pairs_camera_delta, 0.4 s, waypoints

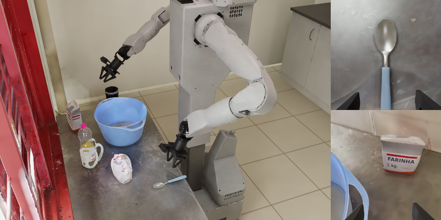R -381 -190 2079, -62 77 -11, -64 -43 64, 44. L 31 264 1688, -37 86 37, -45 -51 73, 50. Base. Head 0 61. Camera 1307, 0 -83 -56

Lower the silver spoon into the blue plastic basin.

R: position x=+0 y=+0 z=+0 grip=+1 | L: position x=+1 y=+53 z=+33 rotation rx=+0.2 ry=+0.7 rz=+0.9 grip=+1 | base forward=+0 left=+0 turn_left=+0.0
